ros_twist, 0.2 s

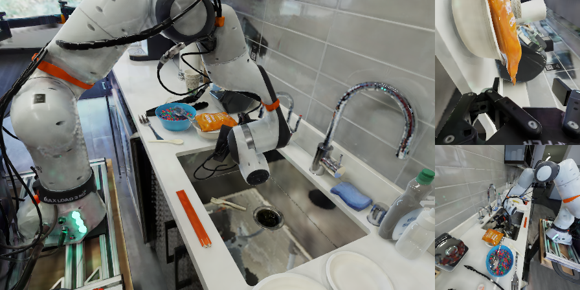R 578 220 86, 28 96 -5, 19 0 98, 80. Camera 110 -602 609, 36 75 -55, 92 -39 7

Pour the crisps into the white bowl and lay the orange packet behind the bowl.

twist: {linear: {x: 0.044, y: 0.072, z: 0.003}, angular: {x: 0.22, y: 0.06, z: -0.06}}
gripper: {position: 0.080}
